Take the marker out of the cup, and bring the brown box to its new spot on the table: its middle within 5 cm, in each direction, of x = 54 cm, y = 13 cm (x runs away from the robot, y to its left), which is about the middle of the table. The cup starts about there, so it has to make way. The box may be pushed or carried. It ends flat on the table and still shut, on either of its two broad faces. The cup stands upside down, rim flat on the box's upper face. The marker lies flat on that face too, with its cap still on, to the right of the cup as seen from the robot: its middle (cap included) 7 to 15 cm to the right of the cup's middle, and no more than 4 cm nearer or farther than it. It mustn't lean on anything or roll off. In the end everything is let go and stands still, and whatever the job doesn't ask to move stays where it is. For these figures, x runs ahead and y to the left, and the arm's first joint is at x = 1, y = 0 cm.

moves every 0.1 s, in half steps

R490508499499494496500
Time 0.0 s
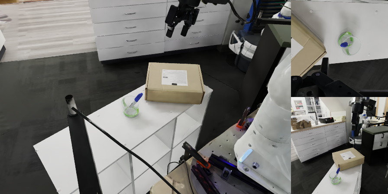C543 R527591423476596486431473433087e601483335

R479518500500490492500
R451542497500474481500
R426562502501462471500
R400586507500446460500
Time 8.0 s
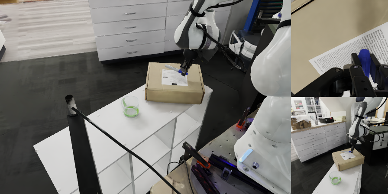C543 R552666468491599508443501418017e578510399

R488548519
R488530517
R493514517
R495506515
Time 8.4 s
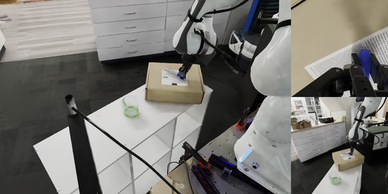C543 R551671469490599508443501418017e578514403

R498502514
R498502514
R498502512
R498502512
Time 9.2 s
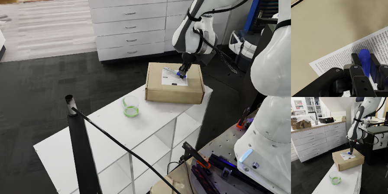C543 R551671471489599509444501417017e578515403

R497502497
R499502496
R499502496
R499502496
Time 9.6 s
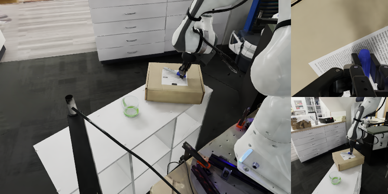C543 R551671471489599508444500417017e578515403

R499502496
R499502496498500499523
R499502496498500499523
R499502496498500499523
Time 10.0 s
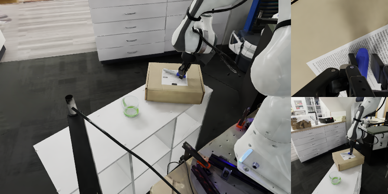C543 R550671470489599507445500417029e577515403

R502502501500500500515
R507500504503500499506
R507498504
R507498504
R507498504
R507498504
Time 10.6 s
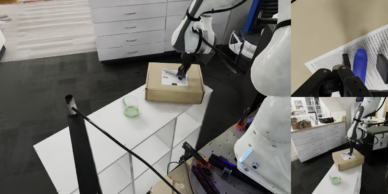C543 R550671470489599507445500417040e577515403

R505498504
hold
hold
R498488499
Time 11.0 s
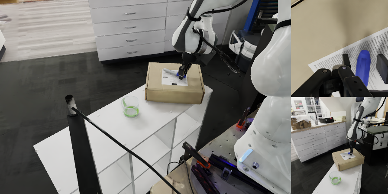C543 R551671471489599508445500417040e577515403

R499476497
R493452487495490496500
R489428480490480493500
R474412461477456478500
